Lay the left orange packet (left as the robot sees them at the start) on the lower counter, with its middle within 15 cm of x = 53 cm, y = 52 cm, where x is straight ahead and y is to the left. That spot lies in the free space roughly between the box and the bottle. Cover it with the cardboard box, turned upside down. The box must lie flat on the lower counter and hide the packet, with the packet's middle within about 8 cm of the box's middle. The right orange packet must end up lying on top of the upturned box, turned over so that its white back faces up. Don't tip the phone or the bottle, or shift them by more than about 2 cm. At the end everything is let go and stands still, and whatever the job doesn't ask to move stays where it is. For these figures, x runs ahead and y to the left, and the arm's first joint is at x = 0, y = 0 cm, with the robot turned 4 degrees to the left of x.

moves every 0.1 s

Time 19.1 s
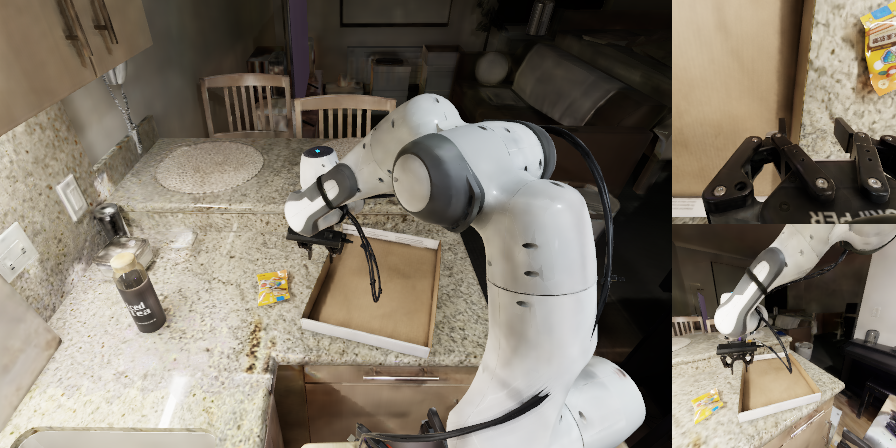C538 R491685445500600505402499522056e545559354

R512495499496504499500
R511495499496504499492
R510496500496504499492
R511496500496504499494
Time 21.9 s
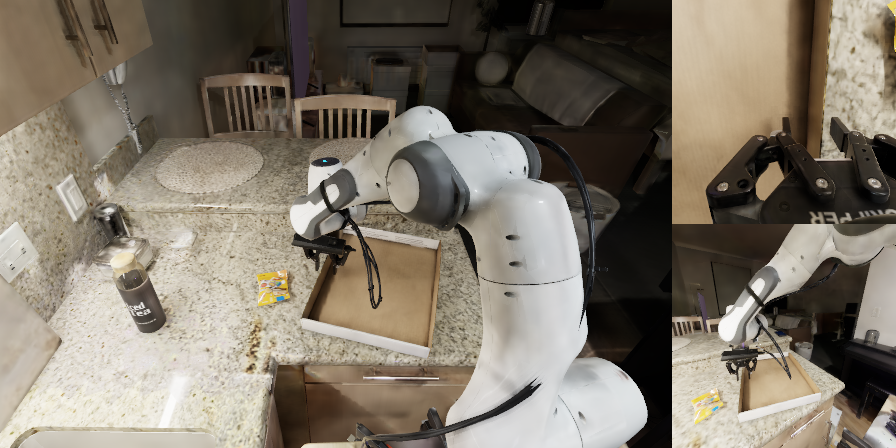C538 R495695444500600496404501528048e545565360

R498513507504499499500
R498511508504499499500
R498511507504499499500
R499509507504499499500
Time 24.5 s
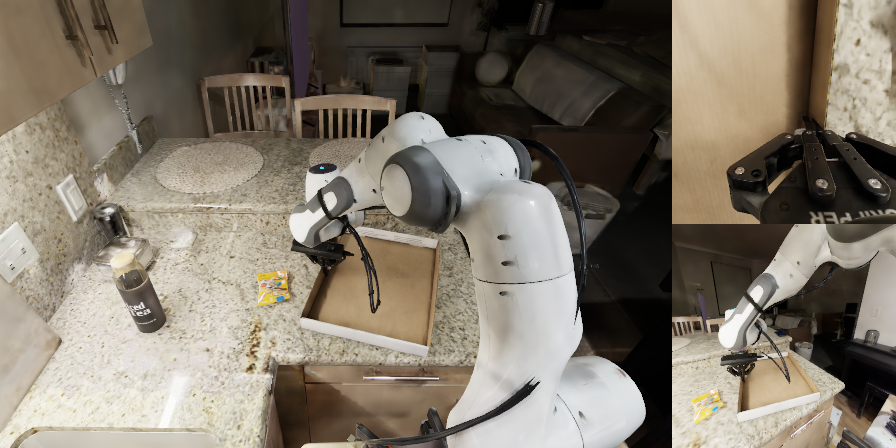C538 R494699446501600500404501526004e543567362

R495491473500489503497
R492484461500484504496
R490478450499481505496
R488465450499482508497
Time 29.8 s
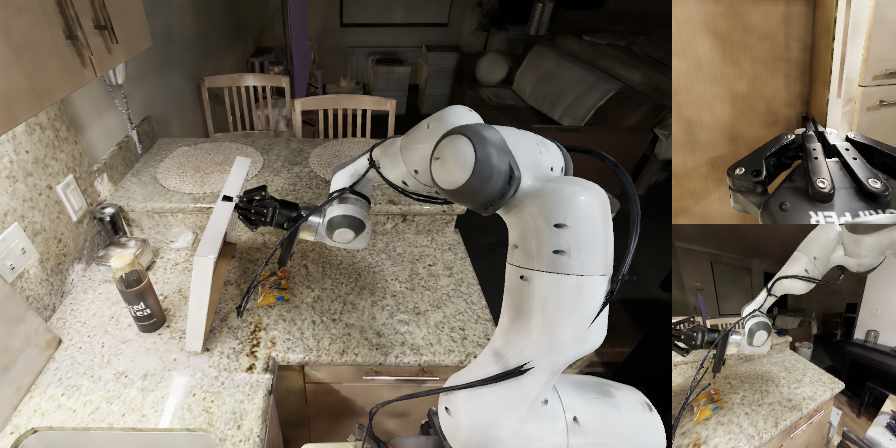C538 R435623430405470500530405501005e559564363

R549518499502502484540
R554519496501502481539
R549514495501501481530
R545512492501501482540
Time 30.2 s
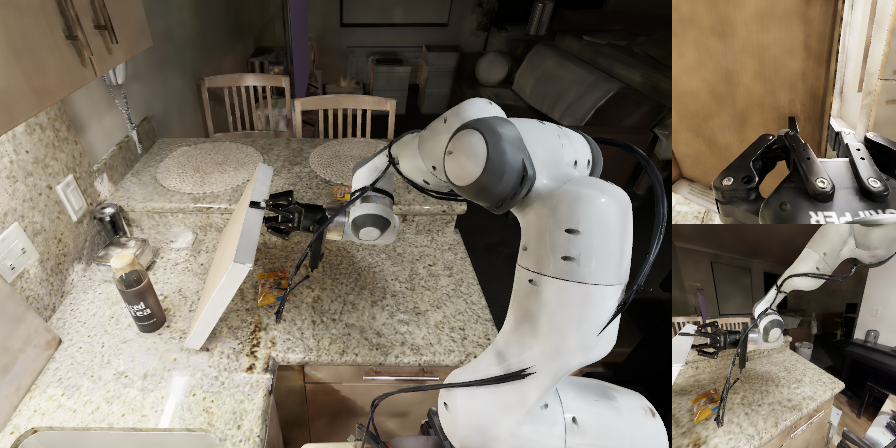C538 R449633432401486501514401501035e563559359

R541509490502500483532
R536506489502500485524
R534508490502500485536
R532511491502500485527
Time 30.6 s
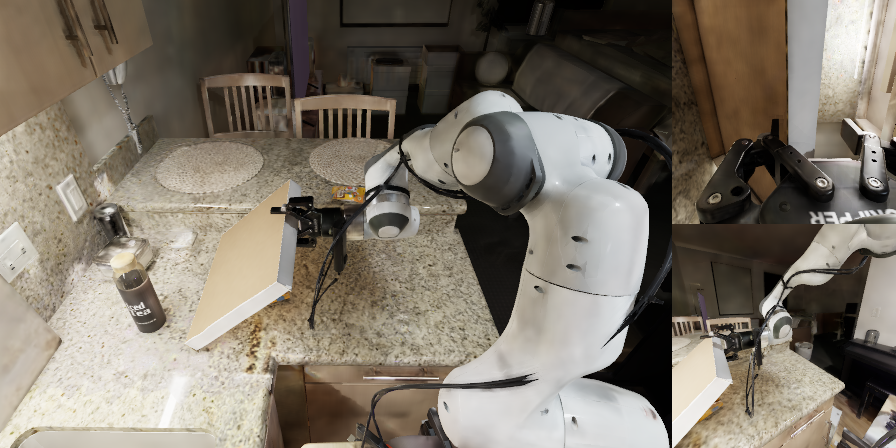C538 R462643432400506501494400501074e564555354

R529512491501499486518
R527515492501499486509
R525518493501500486500
R521518493502500487500
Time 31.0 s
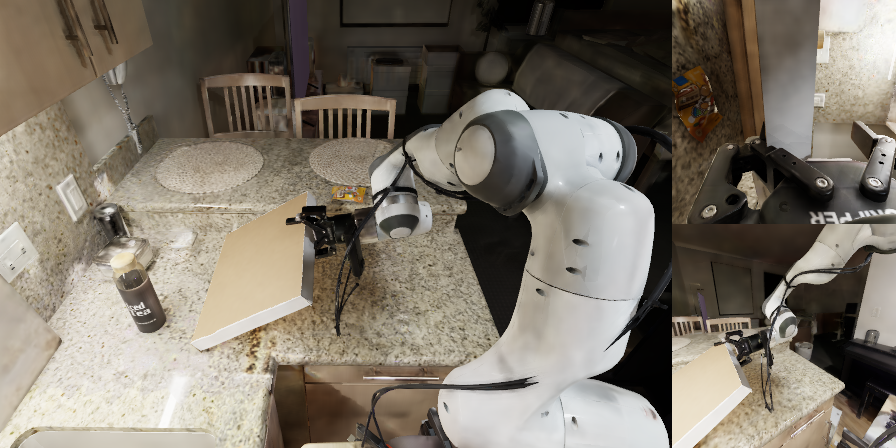C538 R471654431403522501478403502088e564554352

R518520493502500488500
R516523493502499488500
R513522494501499489500
R511525495501499488500
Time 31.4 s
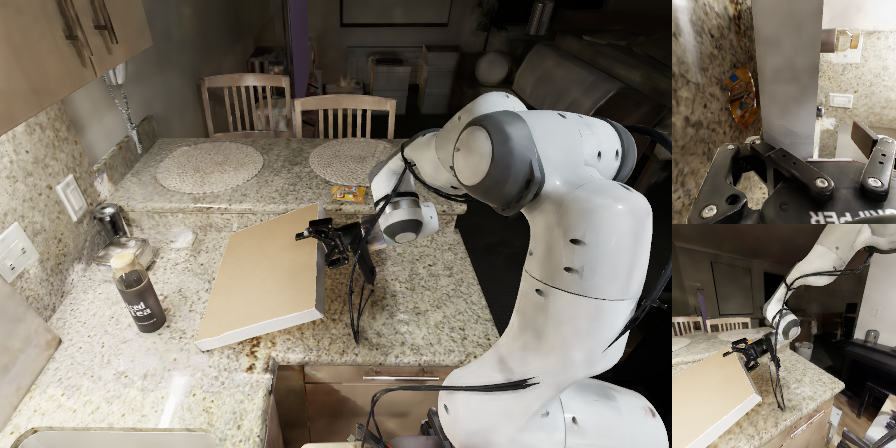C538 R478665430407536502464407501088e564554353

R509529497501499488500
R506529497501499489500
R504531498501499490500
R504533499500499490500
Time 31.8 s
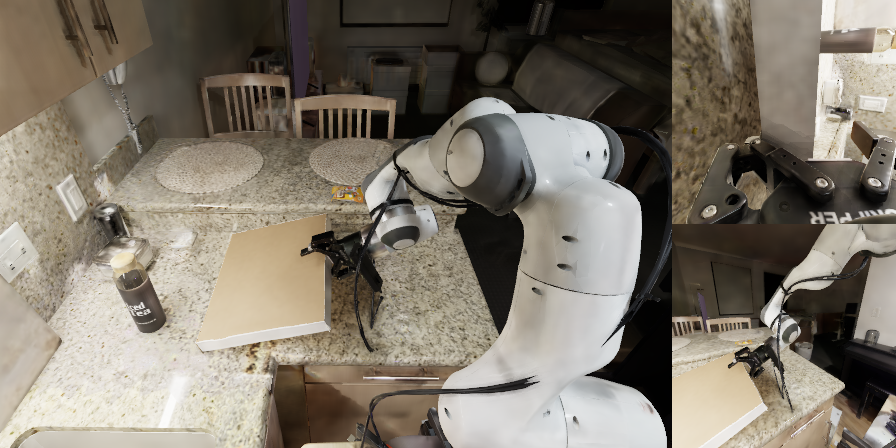C538 R482676429412548502452412501088e563556355

R502528500501499491500
R503526502501499493500
R504524503501499494500
R502514504501499497500
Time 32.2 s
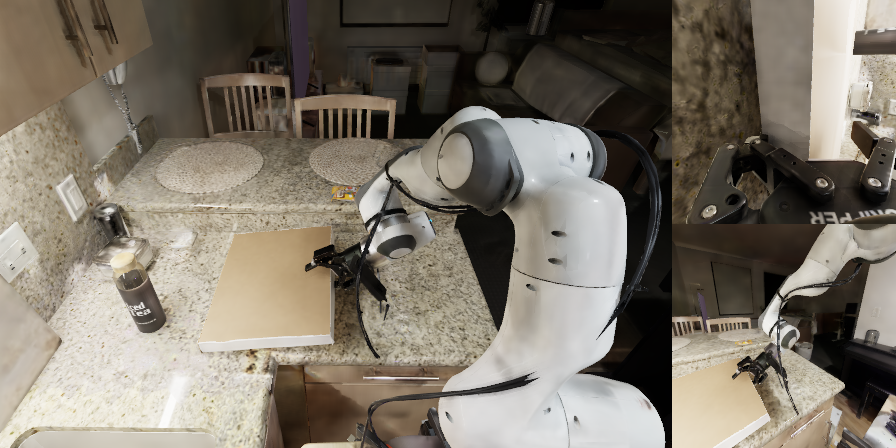C538 R486690428419559501441419502088e561559358

R507507505501499499500
R510501505
R511497505502498501500
R510494505503498501500
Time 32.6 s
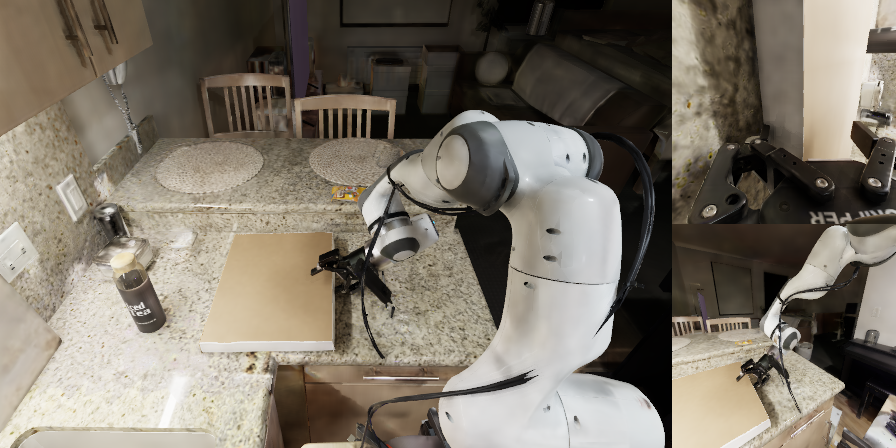C538 R489693429420561501439420503087e562560360

R511494502502498502500
R511494501502499502500
R512494499502499502500
R511494498502498502500
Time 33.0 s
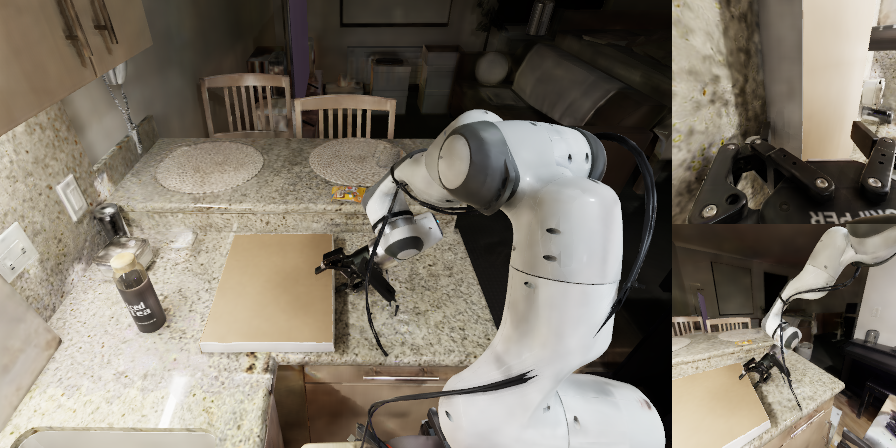C538 R493693430421561501439421503087e562560360

R511494496502498502500
R512494495502498502500
R511494495501498502500
R508494494501498502500
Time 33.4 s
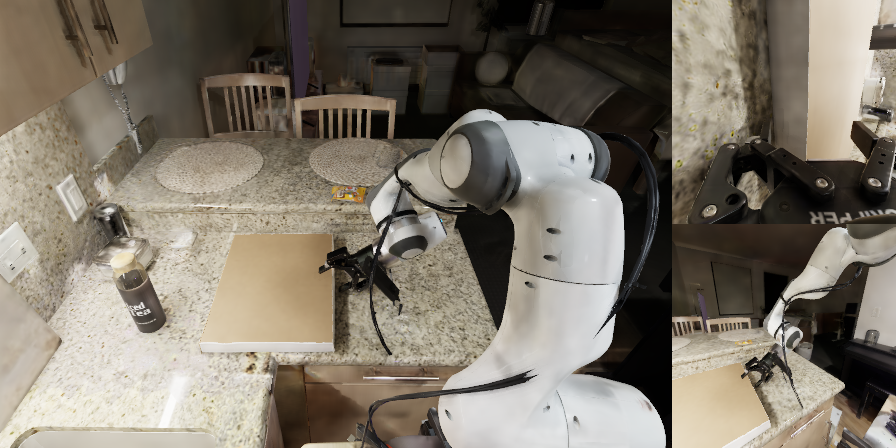C538 R495693431421561502439421503087e563560360

R506494493501498502500
R503494493501498502500
R502494493501498502500
R502494493501498502500
R502494493501498502500
R502494493501498502500
R502494493501498502500
R505491493501498502500
R509487493501498502500
R515478495503497502500
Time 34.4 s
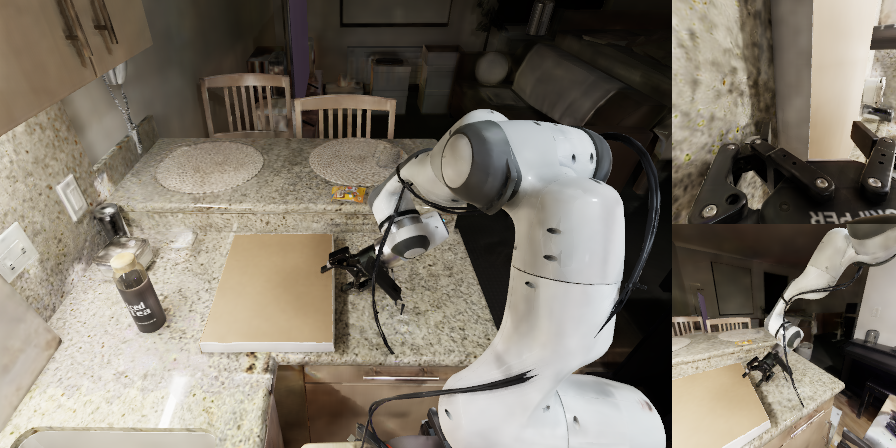C538 R497693431421561501439421502087e564560360

R520468497504496502500
R522453503508494502500
R521440509512492503500
R518430516517488502500
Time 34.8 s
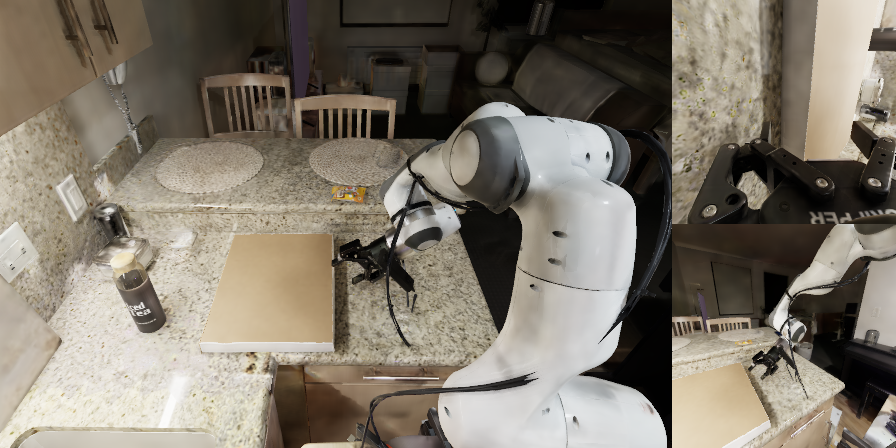C538 R504689434422562502438422497087e566558357

R515425521520486502500
R512426526522484501500
R511429530523483501500
R509437535524482501500
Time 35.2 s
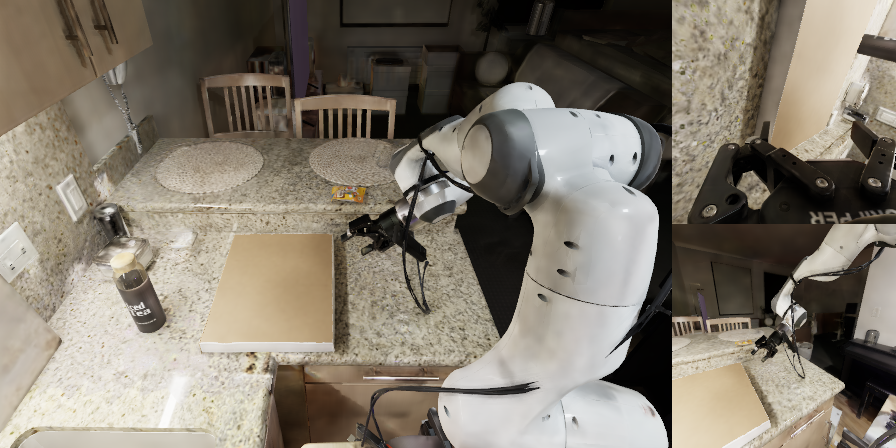C538 R510672443423564504437427475087e567552350

R508445539524482501500
R506456542522482501500
R504466543520483501500
R501475540517485502500
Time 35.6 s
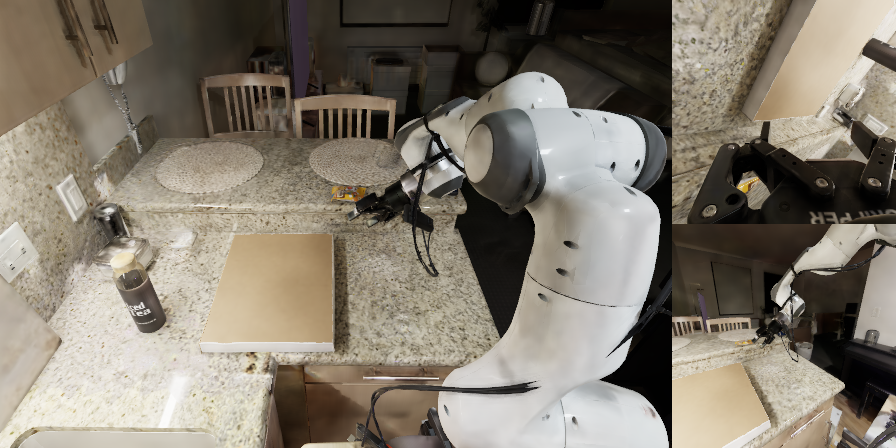C538 R515659457425566508440439449087e568553351

R499480541516485502500
R499482543516484502500
R499482542515485502500
R499481544515485502500
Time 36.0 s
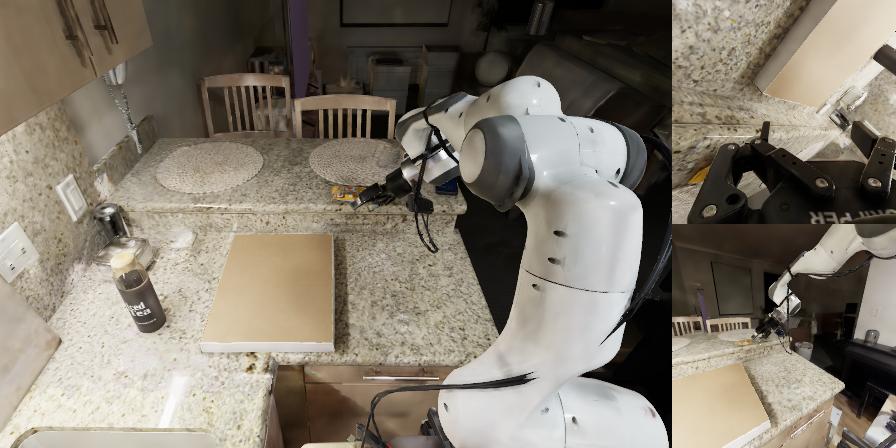C538 R517657468426567509444447436087e569557357

R500480546516484502500
R499480543515485502500
R499479545515484502500
R500479546516484502500
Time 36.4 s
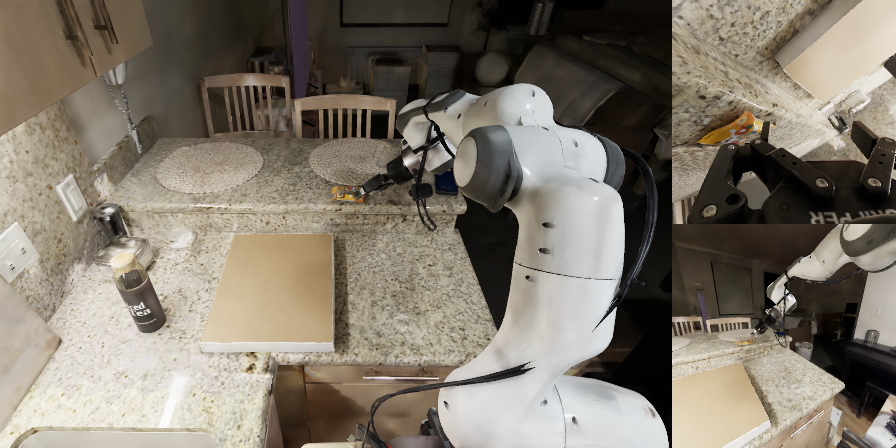C538 R519655481427567511450458424087e570564364

R499480543515485502500
R498481545516484501500
R496483547517483500500
R494484539515484501500
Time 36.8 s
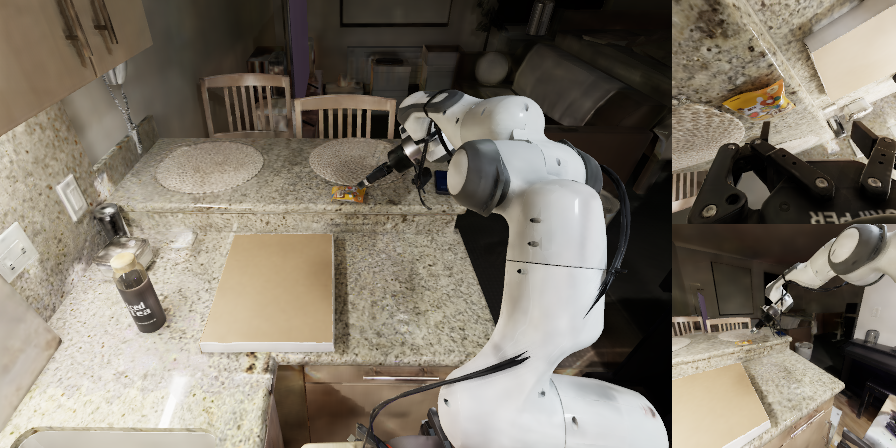C538 R521653493428568512459471413087e571573371

R487489537516484500500
R483494532516484500500
R482494527515485500500
R480496520513486501500
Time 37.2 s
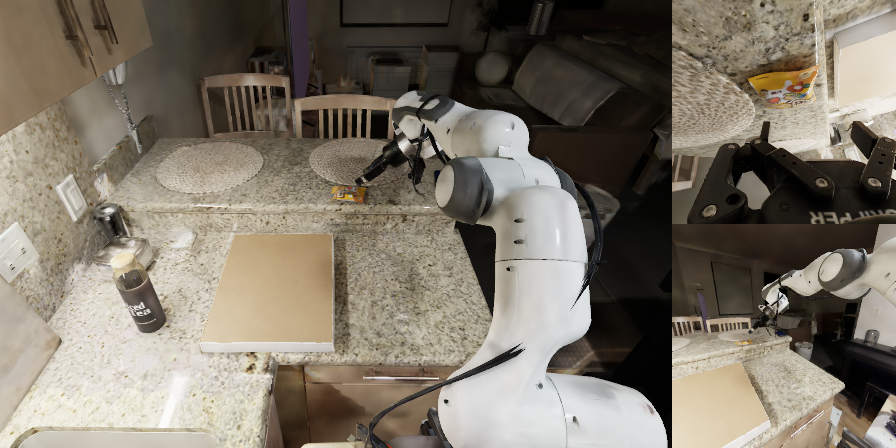C538 R518654504429569513469486406087e569585378

R481495514511487501500
R482494509510489502500
R484493506508490502500
R486491504507491502500
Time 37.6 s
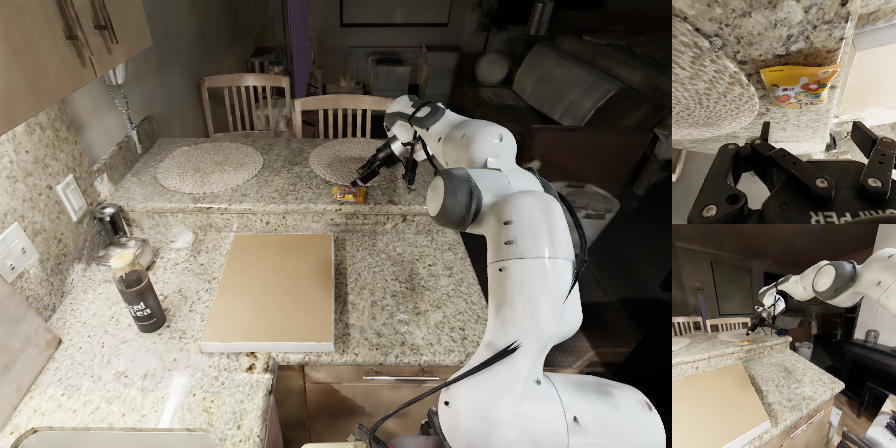C538 R515657507429569513475493403087e567591381

R488490503506492502500
R488490501506493503500
R487490500505493503500
R488490500505493503500
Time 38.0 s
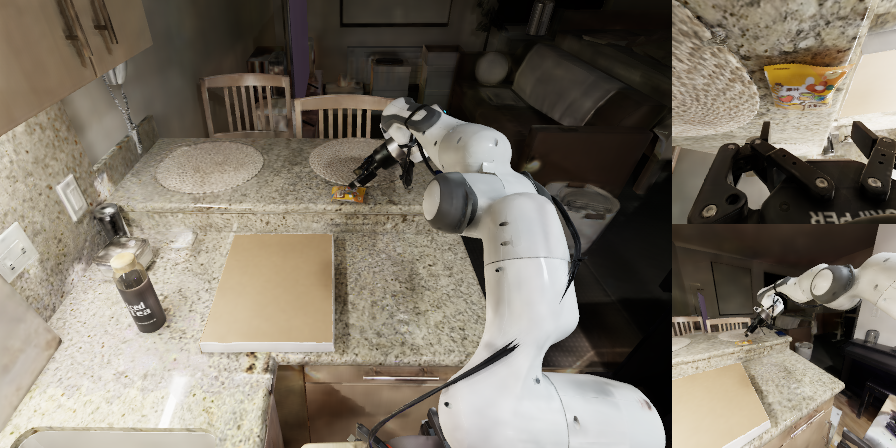C538 R512659508429569513479497402087e566593382

R489488500504494503500
R491487499504495503500
R493486499503496503500
R494485499503496503500
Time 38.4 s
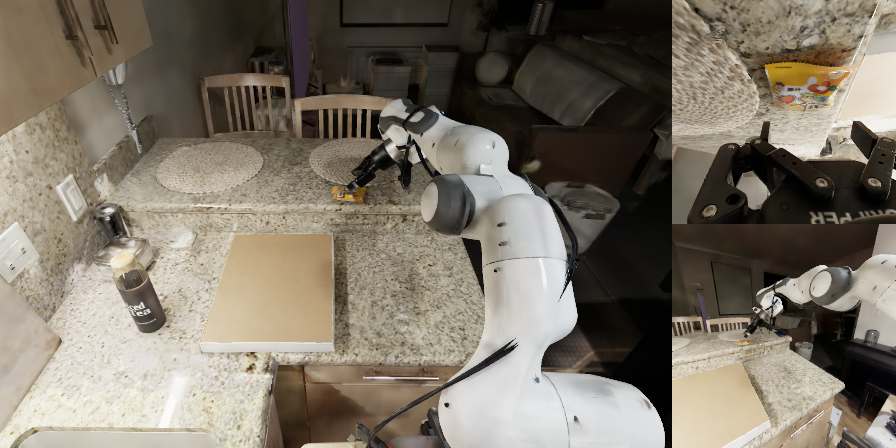C538 R511660509429570513481499402087e566594382

R494485499503496503500
R494485499503496503500
R495487498502497503500
R498490497501498503500
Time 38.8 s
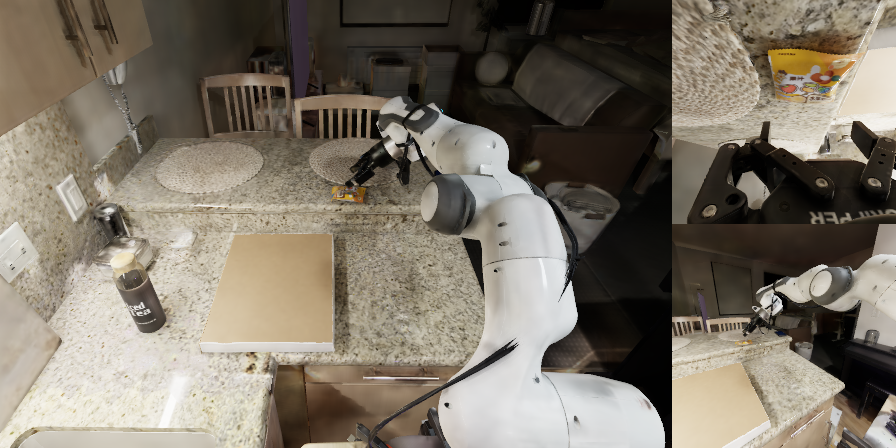C538 R510657509428569514482501402087e566594382

R500494496
R501497497
R501498497
R499498498
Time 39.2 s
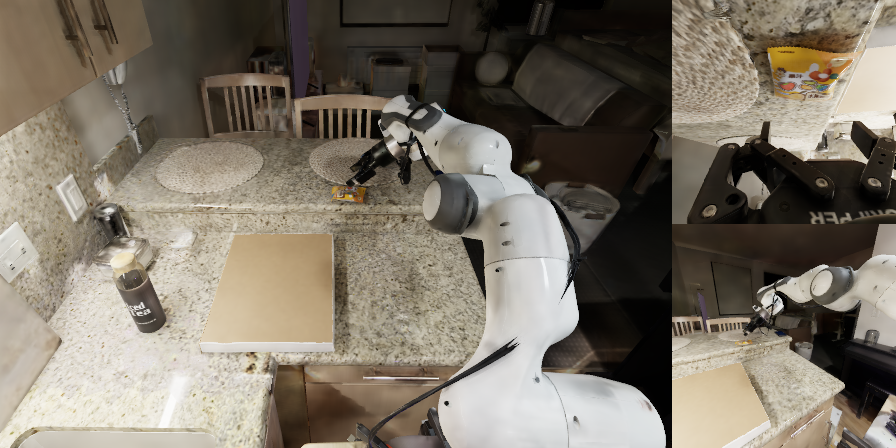C538 R510656509427567513484501401087e566594382

R498498498
R498499498
R499499499
hold
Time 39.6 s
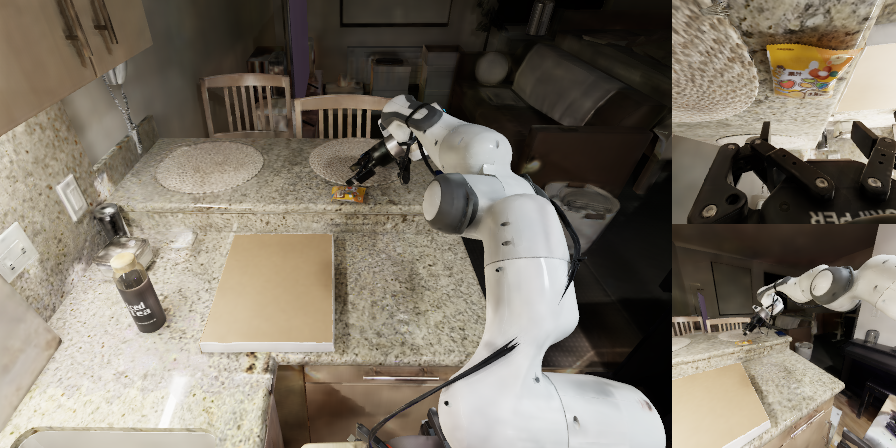C538 R510656509427567513484501401087e566594382

hold
hold
hold
hold
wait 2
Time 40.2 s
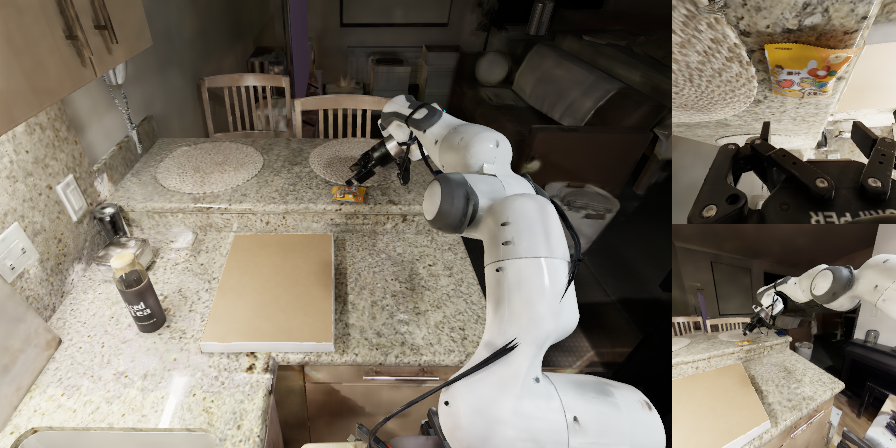C538 R510656508426567512484500401087e566594382

hold
hold
hold
hold
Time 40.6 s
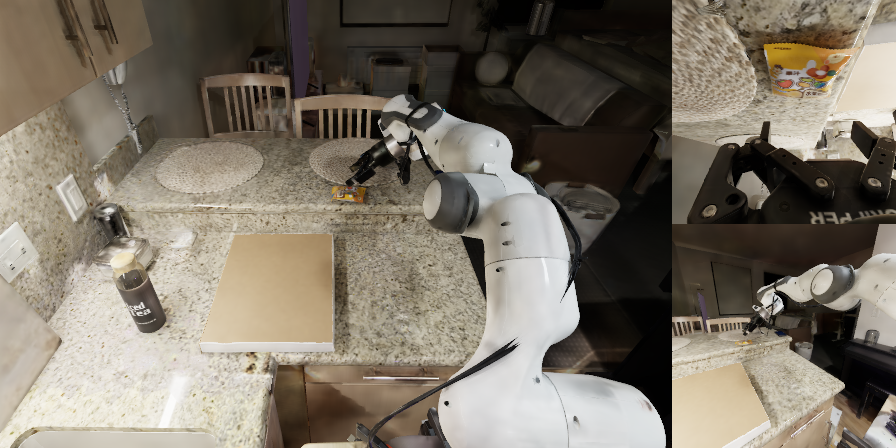C538 R510656508427567512484500401087e566594382

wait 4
R498503501
R498505502
R496510503500502500500
R494516505
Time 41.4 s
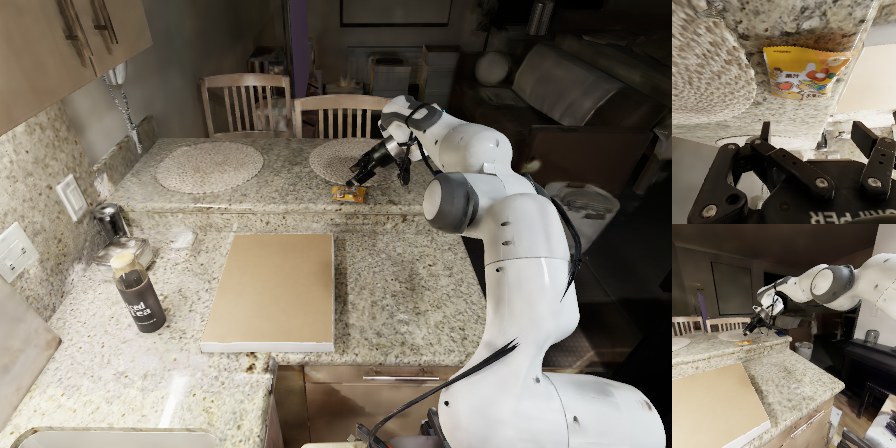C538 R510657508427567513483500401087e566594382

R492522506500503500500
R491527508500504500500
R492529509501504500500
R494529509501503500500
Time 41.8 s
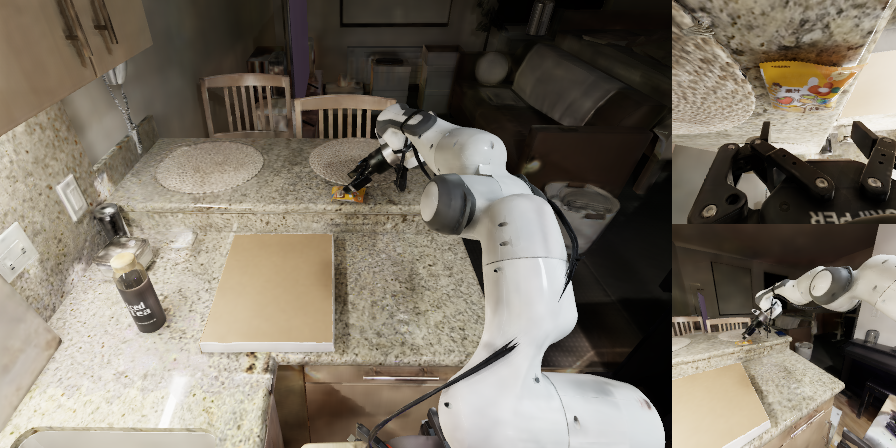C538 R508663508428567514481500402087e565595382

R496522507
R497519507
R498516507
R498513507
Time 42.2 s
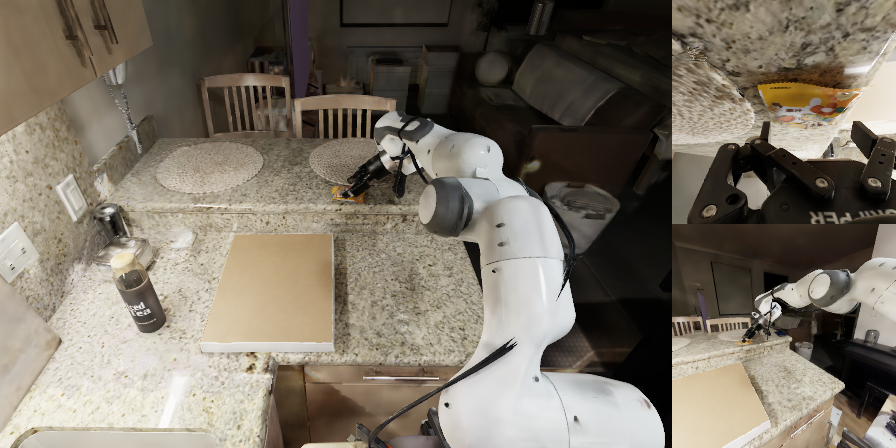C538 R508668509428568515480500402087e565597383

R498513507
R497513507
R497511507
R497511507
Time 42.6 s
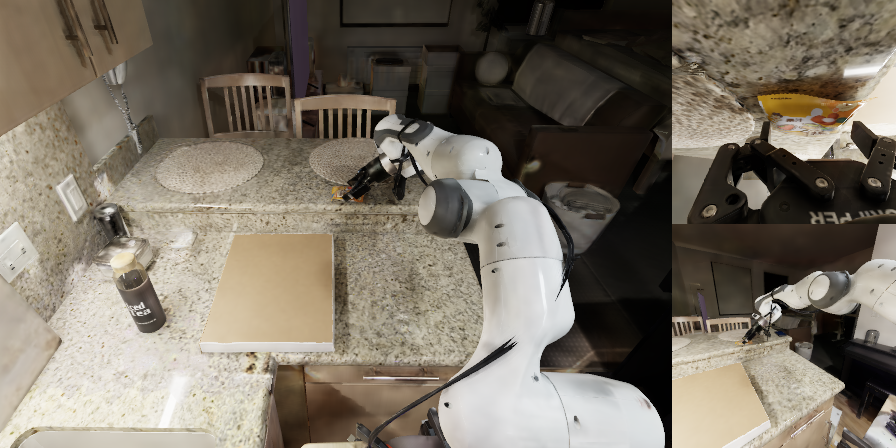C538 R508670509428568515480500402087e565597383

R497511507
R497512507
R497513506
R497512506
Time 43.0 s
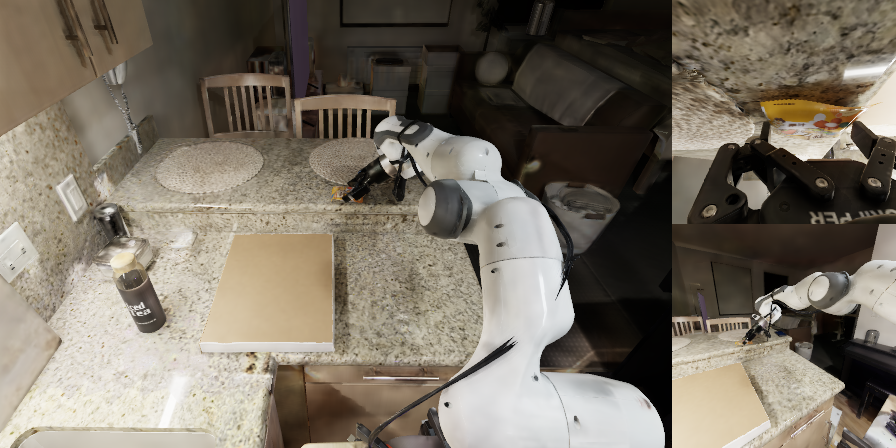C538 R508671509428568515480500402087e565598383

R497510507
R496507507
R496505507
R496505507
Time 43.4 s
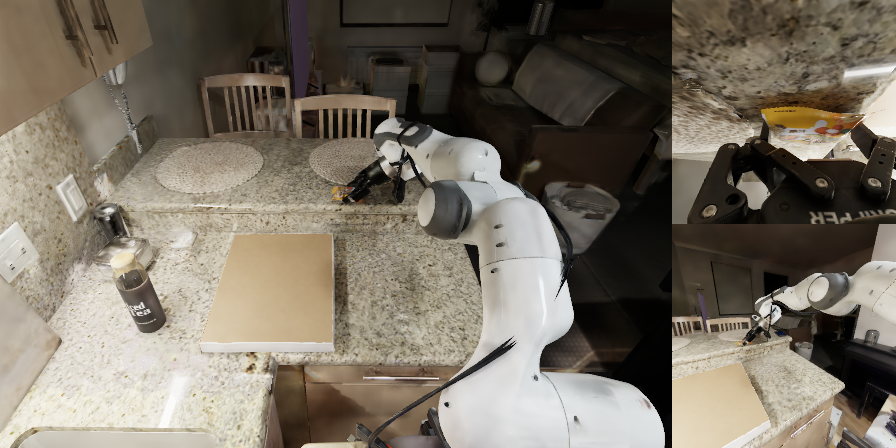C538 R508672508428568515480500402087e565599383

R497505507
R497504507
R498504506
R498503505
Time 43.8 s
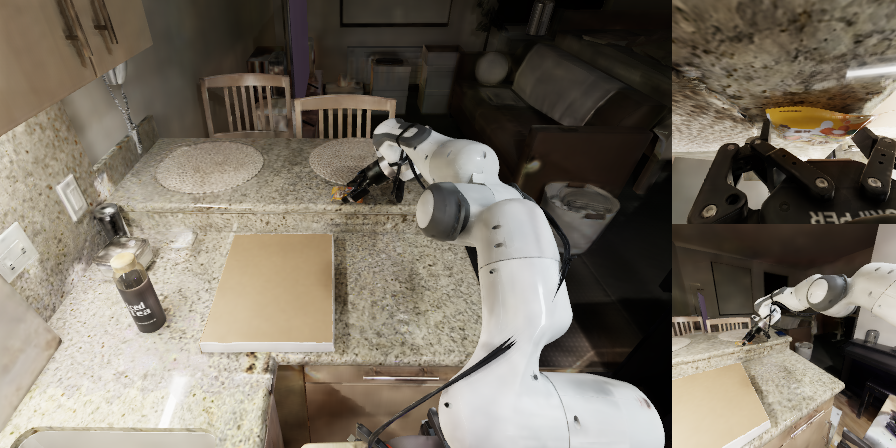C538 R507673510428567516479501402088e565600384

R499503503
R499503501
R500503499
R500504498
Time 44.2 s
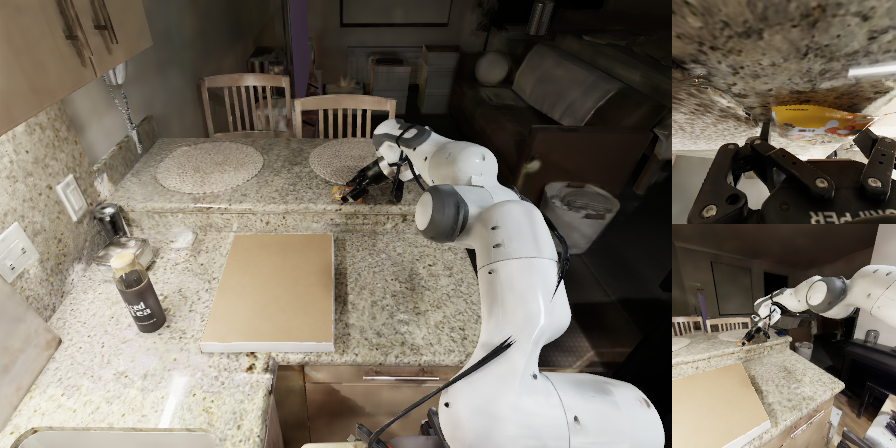C538 R507673511427567516479501402088e564601384

R500504498
R501504498
R501500498
R501497498
R501497498499500499460
R501497497499500499460
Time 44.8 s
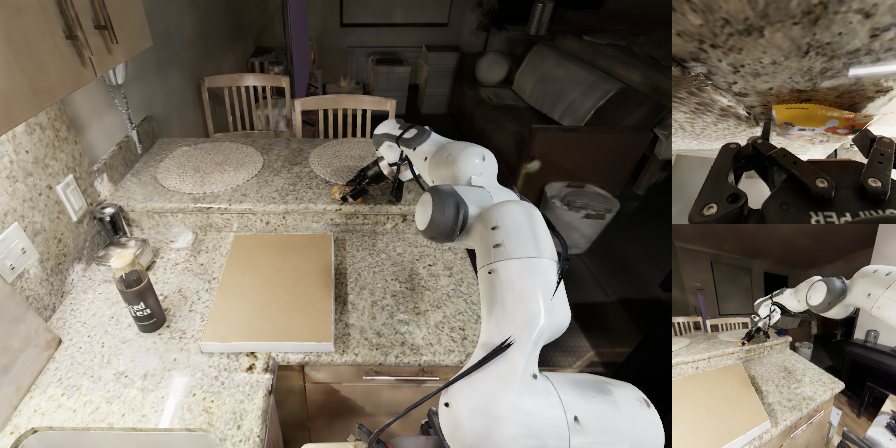C538 R507672511427567517479501402082e564601384

R501498497499500499460
R502500497499500499460
R502500496498500499460
R502500496498500499460
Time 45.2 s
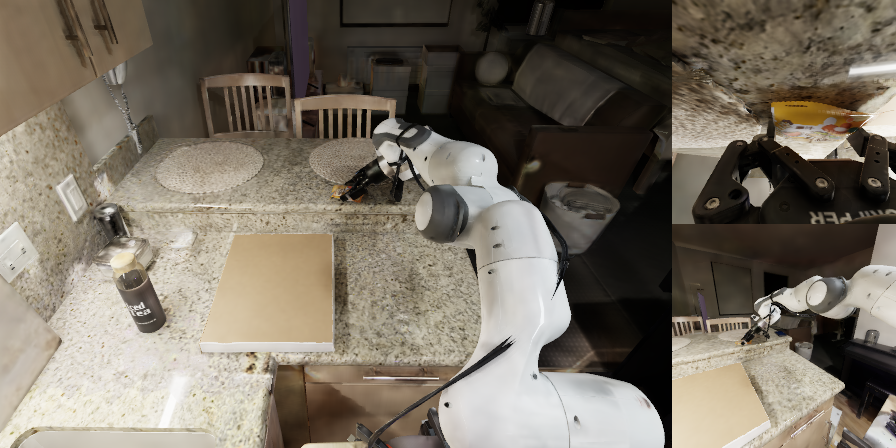C538 R507672511427566517479501402077e564601384

R502500496
R502500496
R502500496
R502500496
R502500496
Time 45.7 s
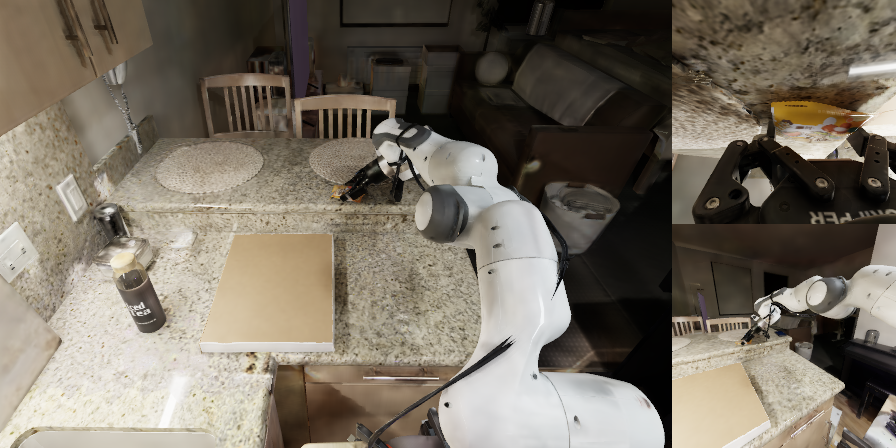C538 R507672511427567517478501402077e564601384

R502500497
R502500497
R501500497
R501500497
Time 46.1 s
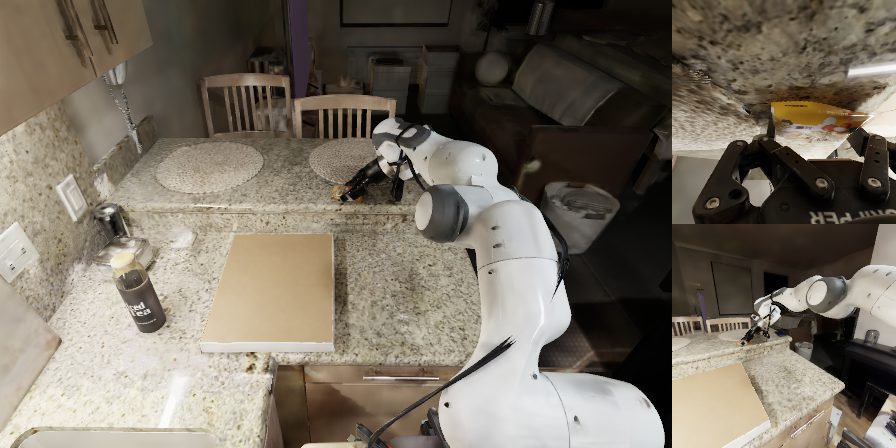C538 R507672511428567516479500402077e564601384

R501500498
R501500498
hold
hold
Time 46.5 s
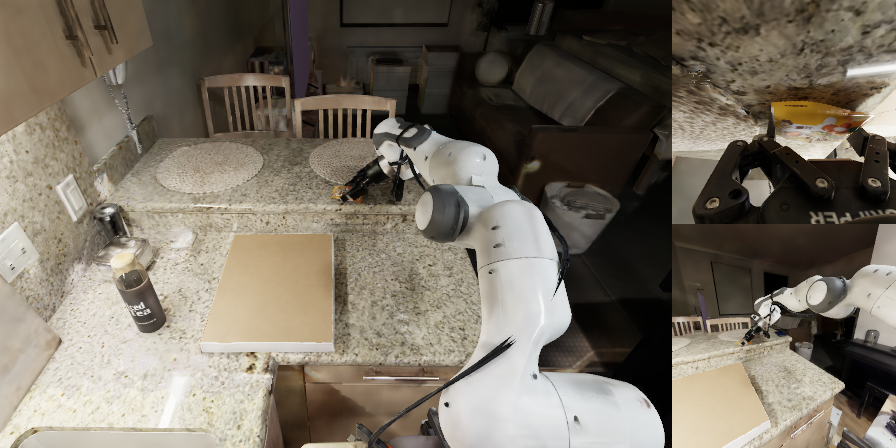C538 R507672510428567516479500402077e564601384

hold
R500495499
R500491498
R499481496
R499471494498501500490
R497462490494504501490
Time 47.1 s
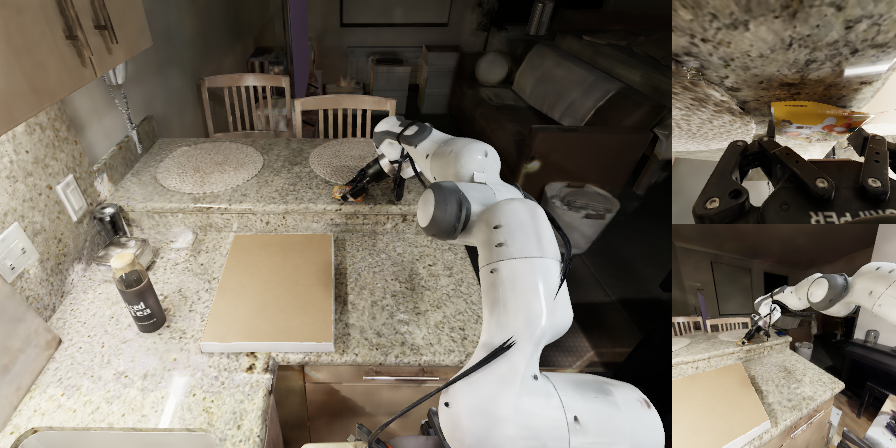C538 R507670509428568514479498402077e565598383

R495456486491506502490
R493459481485508502490
R492464478481510502490
R492469476479512502490
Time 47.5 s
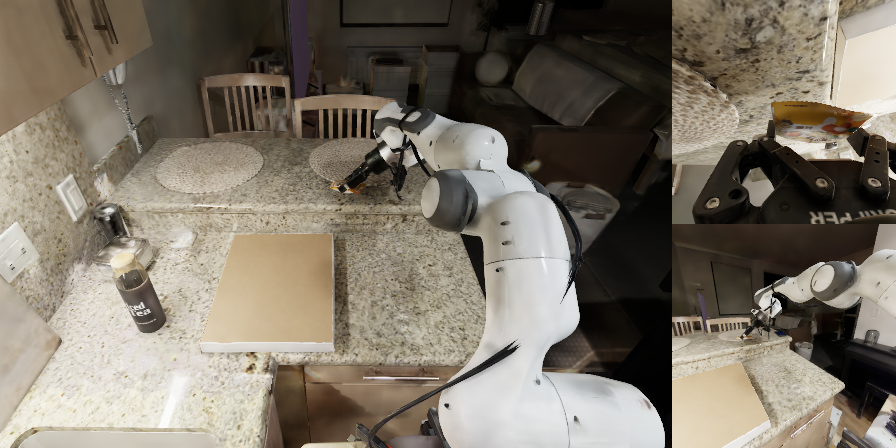C538 R506660503427568508472481406077e565591381

R491472476478513502490
R490473476477513503490
R488473476477514503490
R487473477477514504490
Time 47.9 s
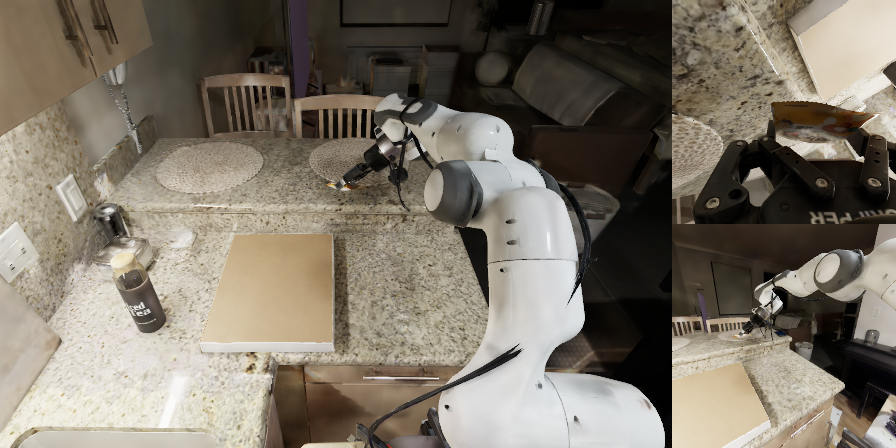C538 R504656495428569500461458418077e565585378

R486474477477514504490
R486475477477514505490
R485477477477515505490
R485480477477515505490
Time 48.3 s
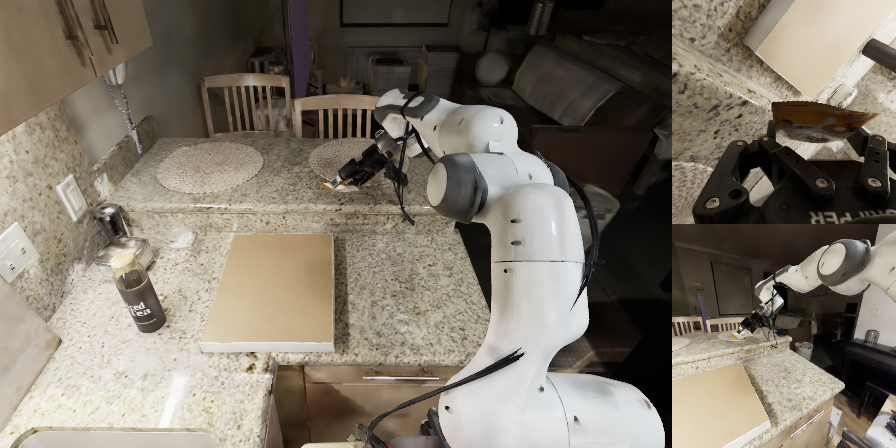C538 R502652486426567492452439437077e565580376

R484482476477515505490
R484485476477515505490
R484487475477515505490
R485489475477515505490
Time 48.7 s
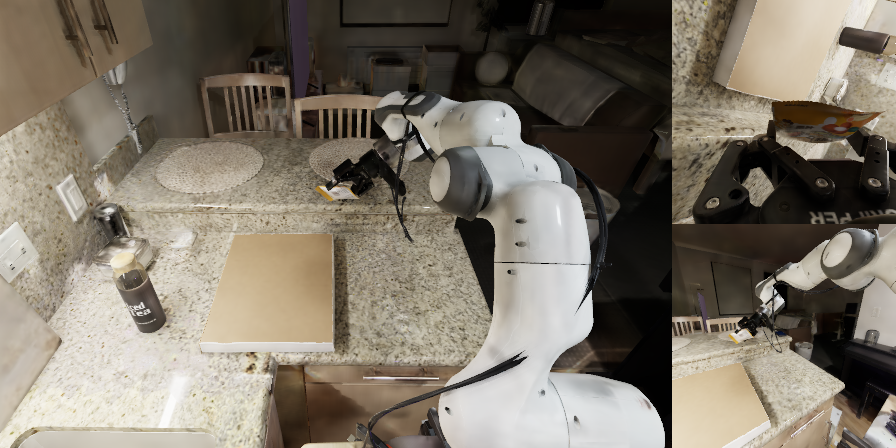C538 R498652477423562485447425462077e565576373

R485490475477515505490
R485490475477515506490
R485489475477515506490
R485489476477515506490
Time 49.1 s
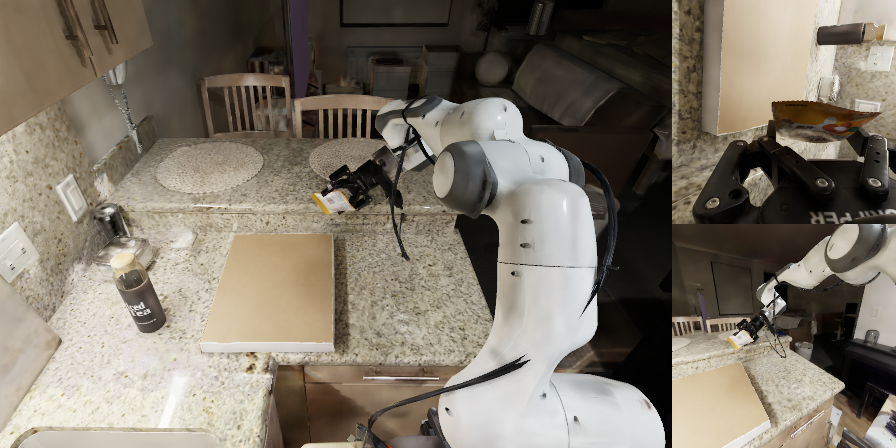C538 R495654468419556480445417490077e565572371

R485489476477515505490
R485489477477516505490
R484488477477516505490
R484488477477516505490
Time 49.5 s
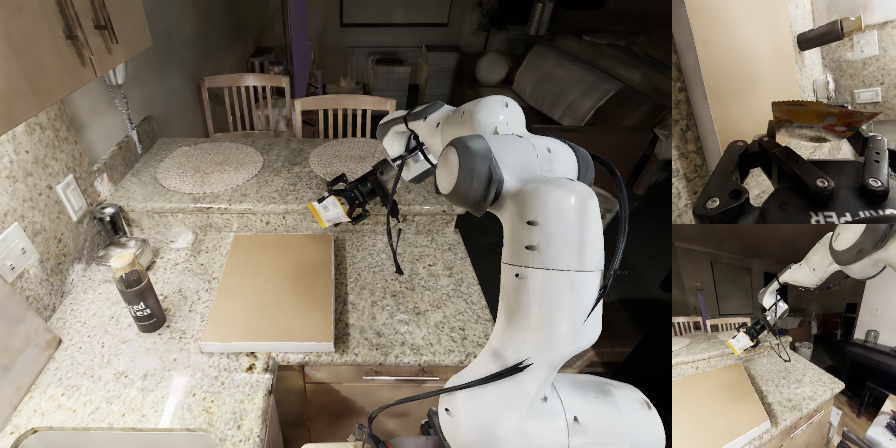C538 R492656458416548477447417519077e565569368

R485488478477516505490
R485488479477516505490
R484489480477516505490
R484489481477516505490
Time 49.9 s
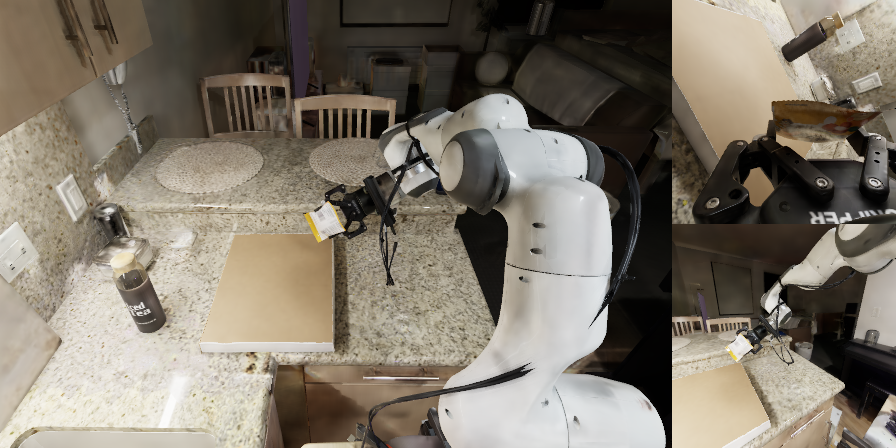C538 R490658448412541476453425546077e565565365

R483490482477517505490
R482491484477517505490
R482492486477517504490
R481495489477517504490
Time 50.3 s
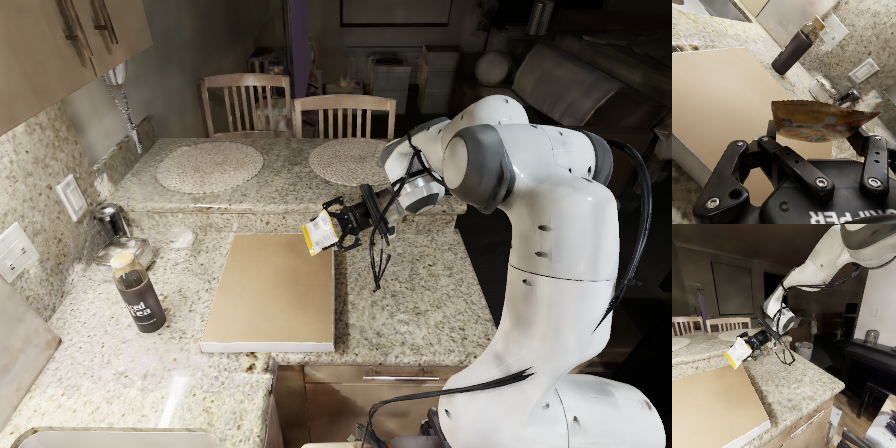C538 R486660439408532478462439570077e565562362

R480498492478517503490
R479502496478517503490
R479504499477518503490
R478507502477518503490
